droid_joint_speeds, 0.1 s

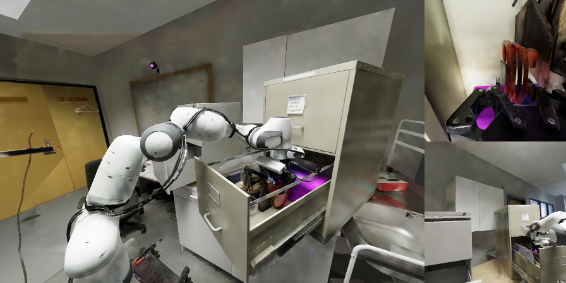R joints -23 28 -19 -80 11 115 -11, 582 -445 251, 12 -7 -99, 53 85 0, 44. Camera -86 -495 639, 81 54 -24, 54 -84 -5

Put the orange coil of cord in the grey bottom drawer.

[-0.01, 0.00, 0.01, 0.00, 0.00, 0.01, -0.03, 0.95]
